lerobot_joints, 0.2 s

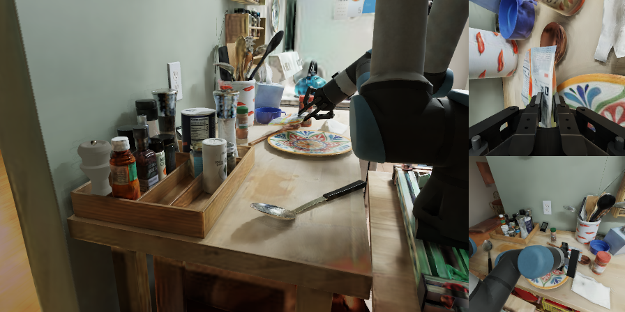R joints -257 -68 131 -172 -44 19, 410 -412 78, 75 -7 -66, -66 -6 -75, 13. Camera 128 645 311, 44 -84 -34, -89 -46 0
{"j1.pos": -257.4, "j2.pos": -67.9, "j3.pos": 130.5, "j4.pos": -171.9, "j5.pos": -44.4, "j6.pos": 19.4, "grip.pos": 15}

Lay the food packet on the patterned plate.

{"j1.pos": -261.3, "j2.pos": -76.6, "j3.pos": 137.0, "j4.pos": -163.6, "j5.pos": -41.8, "j6.pos": 10.6, "grip.pos": 1}
